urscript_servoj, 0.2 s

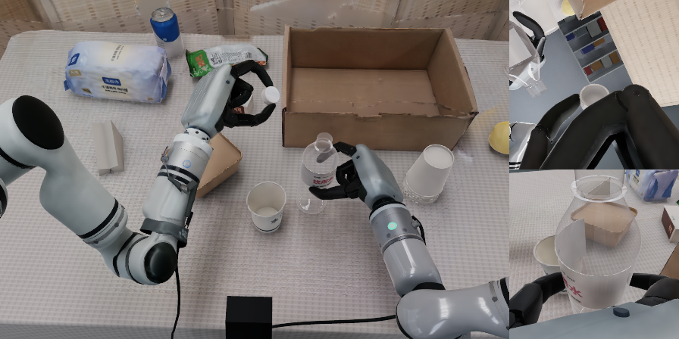R joints 34 -105 6 -97 -50 82 -10, 380 -83 116, 22 91 -36, 97 -23 0, 55, tips -1 97 122, -13 140 143, -18 80 87, -32 84 75, -49 86 65. L joints -74 -108 5 -85 36 104 -12, 450 1 237, 23 -97 -8, 87 16 46, 26, tips 16 95 117, 41 118 142, 31 82 79, 47 86 69, 60 82 58. Camera -11 -21 729, 55 6 -84, 6 -100 -4
servoj([0.5955, -1.8330, 0.1062, -1.6853, -0.8766, 1.4281, -0.1688]) # right
rq_move(117) # right
set_thumb([-0.001, 0.097, 0.122]) # right
set_index([-0.013, 0.140, 0.143]) # right
set_middle([-0.018, 0.080, 0.087]) # right
set_ring([-0.032, 0.084, 0.075]) # right
set_little([-0.049, 0.086, 0.065]) # right
servoj([-1.2879, -1.8768, 0.0796, -1.4898, 0.6239, 1.8083, -0.2027]) # left
rq_move(191) # left
set_thumb([0.016, 0.095, 0.117]) # left
set_index([0.041, 0.118, 0.142]) # left
set_middle([0.031, 0.082, 0.079]) # left
set_ring([0.047, 0.086, 0.069]) # left
set_little([0.060, 0.082, 0.058]) # left

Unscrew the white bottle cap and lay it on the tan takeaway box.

servoj([0.5841, -1.8546, 0.0915, -1.6403, -0.8959, 1.4205, -0.1428]) # right
rq_move(231) # right
set_index([-0.013, 0.139, 0.143]) # right
servoj([-1.2867, -1.8759, 0.1658, -1.4548, 0.6506, 1.8339, -0.1171]) # left
rq_move(255) # left
